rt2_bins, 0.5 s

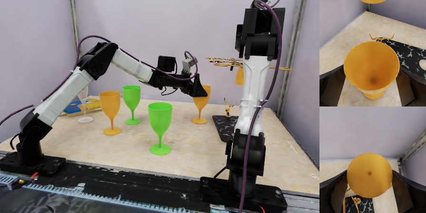R 602 -381 331, 96 -5 -28, -5 -100 1, 75. L 493 -177 150, 49 -86 -13, -87 -50 0, 86. Camera -473 -203 403, 92 20 -33, 22 -98 0

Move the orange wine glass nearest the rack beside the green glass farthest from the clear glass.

0 138 109 127 128 130 127 65 127 128 129 129 129 127 69
